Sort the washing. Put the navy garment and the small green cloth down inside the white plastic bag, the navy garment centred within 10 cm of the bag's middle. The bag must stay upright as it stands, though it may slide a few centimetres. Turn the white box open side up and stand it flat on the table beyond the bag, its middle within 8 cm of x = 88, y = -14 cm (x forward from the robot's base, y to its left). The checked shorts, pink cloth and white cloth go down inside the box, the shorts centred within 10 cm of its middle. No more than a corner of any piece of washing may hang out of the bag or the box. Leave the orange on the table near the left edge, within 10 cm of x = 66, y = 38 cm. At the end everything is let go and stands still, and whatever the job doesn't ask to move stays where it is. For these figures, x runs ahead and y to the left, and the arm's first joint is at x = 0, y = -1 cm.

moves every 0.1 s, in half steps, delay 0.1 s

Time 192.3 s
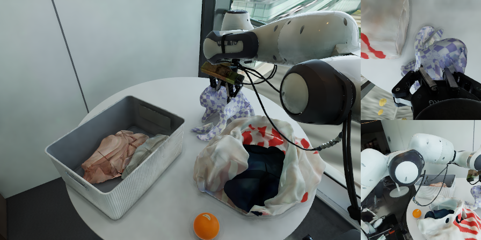C541 R547643453499600503422497563046e573556335

R502326480504500500460
R501330478506500499463
R502332475504500500463
R496336469507500501463
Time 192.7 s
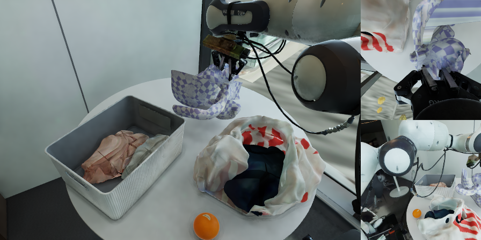C541 R547618454498600508422493563037e574546330

R488338468510500502490
R461352456508500503490
R437366440505500502490
R406404418498500501490
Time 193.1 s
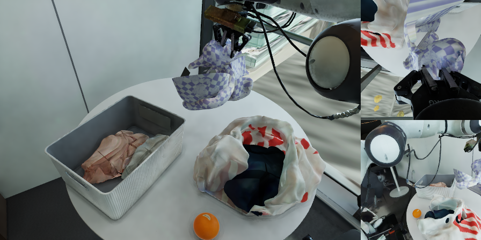C541 R544595453495599516422487561037e574538325

R386434405491502499490
R374468397486502497490
R374488397482502494490
R378498402484504494490
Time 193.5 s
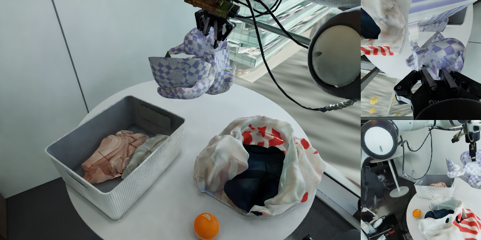C541 R525584443493599514421486559037e569533320

R381498405486504493490
R383494411492504492490
R382490413495504493490
R385488414497504493490
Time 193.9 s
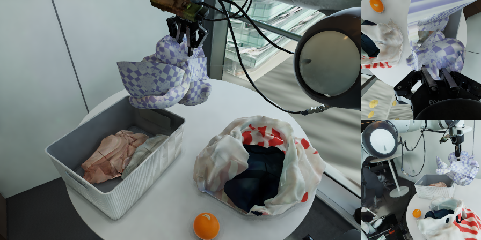C541 R504585430492599508420489559037e562532317

R387490413497504493490
R388490415499504494490
R387490418502504495490
R386490421506504498490
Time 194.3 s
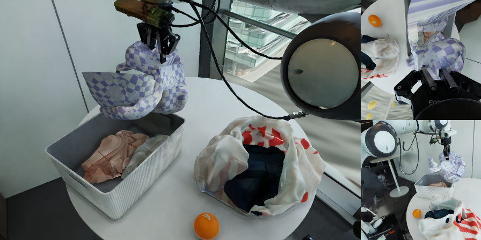C541 R483585418491599507419489558037e555532313

R383490424509504501490
R381502429510504502490
R381518429507504501490
R397556437504506498490
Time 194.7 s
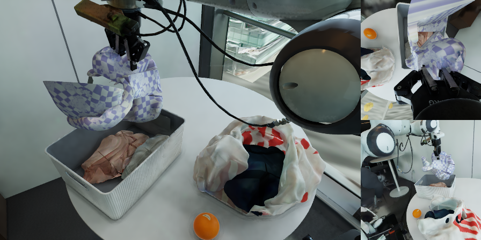C541 R462584405488599508419485556037e549533310

R408588448502506495490
R439624469498506490490
R465644484494506485490
R488654498494506485490
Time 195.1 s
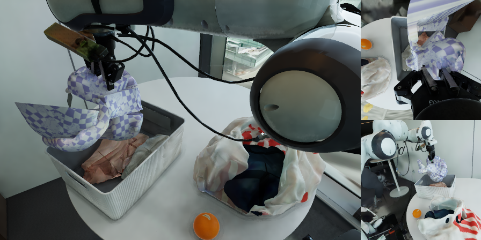C541 R448597396489599507418487556037e543537309

R499654507494506485490
R502652510496504486490
R504650509496504486490
R504644509499504487490
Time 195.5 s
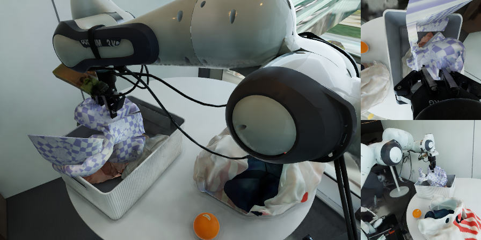C541 R447622395495600500418495557037e539546313

R504642509500504489490
R502624510503504492490
R500608511504504494490
R502584510506504493490
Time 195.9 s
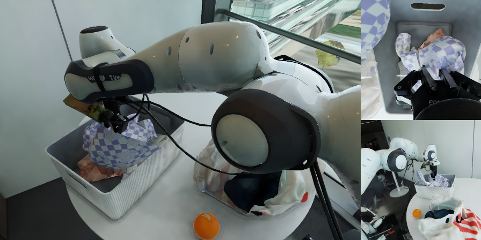C541 R447644395497600497418499557037e536555316

R504566509506504493490
R504538509506504493490
R506518508508504492490
R508506509508504492490
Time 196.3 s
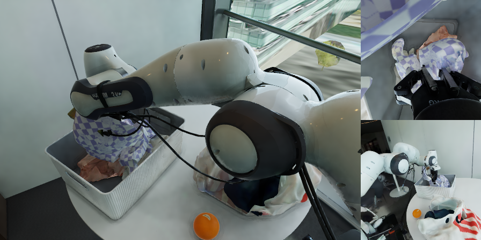C541 R446653395497600497418499557037e535559317

R508502509508504492490
R510502509506504493490
R510502509506504493490
R509502507506504493490
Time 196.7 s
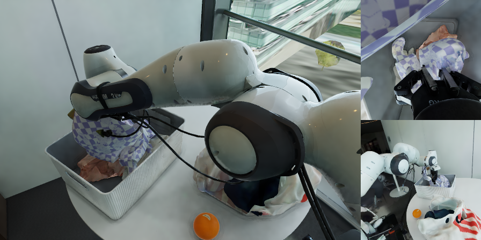C541 R446654395497600498418499558037e535560317

R507502506504502494490
R505502502
R504502500
R504502500
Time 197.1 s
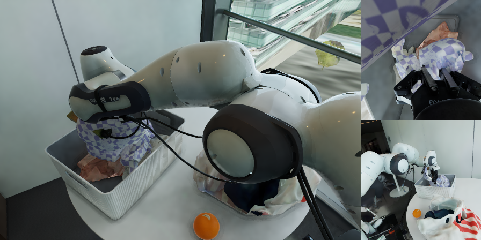C541 R447654396500600500419499559037e534560316

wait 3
R504486498
R504472498
R504452500
R504434500
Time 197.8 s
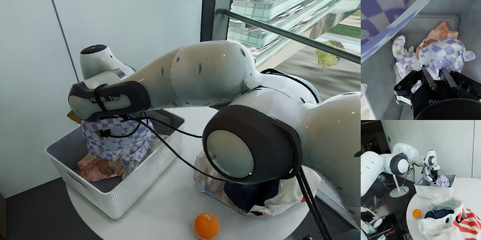C541 R447653397500600500419500559037e534560316

R505414502
R507400501
R508390503
R509388505
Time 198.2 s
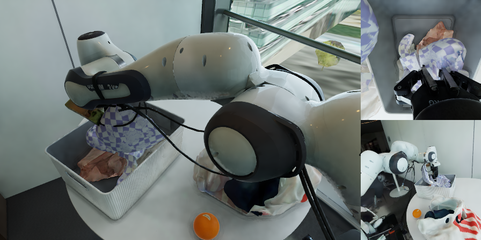C541 R448643398501600501420501560037e534558316

R509398505
R507408506497496503490
R503438501497494503490
R499462498498494505490
